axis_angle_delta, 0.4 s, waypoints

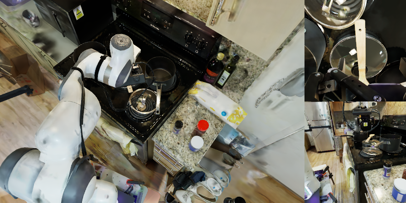R 542 98 179, 19 17 -97, -60 80 2, 88. Camera 76 -239 1007, 42 17 -89, 39 -92 1

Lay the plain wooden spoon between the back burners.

position: 4.5 2.7 -0.3; rotation: -0.09 -0.28 0.96 5.2
